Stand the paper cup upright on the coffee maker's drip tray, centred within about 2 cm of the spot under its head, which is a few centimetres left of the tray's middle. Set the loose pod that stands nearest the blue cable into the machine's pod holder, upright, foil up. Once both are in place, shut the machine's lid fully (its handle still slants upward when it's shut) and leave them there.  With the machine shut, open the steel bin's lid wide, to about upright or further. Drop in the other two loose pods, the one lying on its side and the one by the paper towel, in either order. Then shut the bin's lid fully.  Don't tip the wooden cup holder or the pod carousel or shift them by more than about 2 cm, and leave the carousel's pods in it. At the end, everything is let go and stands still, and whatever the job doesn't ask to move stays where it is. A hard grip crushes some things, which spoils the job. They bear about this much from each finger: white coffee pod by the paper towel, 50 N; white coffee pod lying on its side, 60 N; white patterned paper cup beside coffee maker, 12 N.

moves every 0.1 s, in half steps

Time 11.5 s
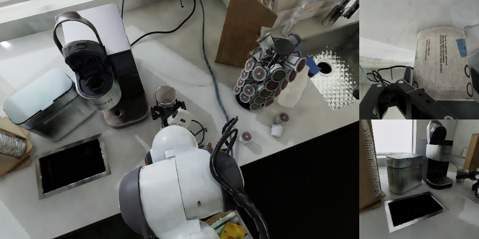C568 R484700355484548586402500482080e499591255

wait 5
R501490496
R501478494
R501466492
R501456490
R494440485
R490426481
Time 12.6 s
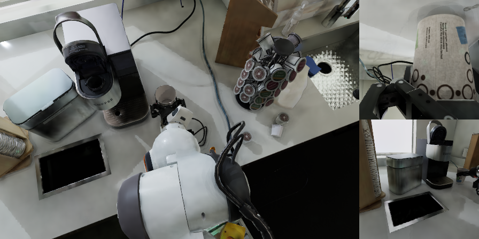C568 R483694355484547587402499482080e500588252

R461418461500492498500
R438418441500488498500
R421440433500484498500
R413462432500482496500
R418482442500482496500
